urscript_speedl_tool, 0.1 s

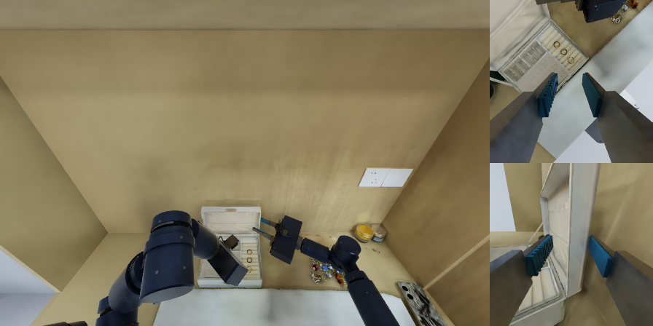R 55 575 453, -89 -5 46, 46 -10 88, 45. L -36 516 275, 29 91 29, 70 0 -71, 31. Base. Camera 716, 0 52 85, 100 0 0

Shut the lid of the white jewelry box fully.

speedl(in_tool([0.047, -0.032, -0.016, 0.22, 0.17, -0.42]), a=5) # right
rq_move(130) # right
speedl(in_tool([0.000, 0.000, 0.000, 0.00, 0.00, 0.00]), a=5) # left
rq_move(169) # left
set_base([0.000, 0.000, 0.00])
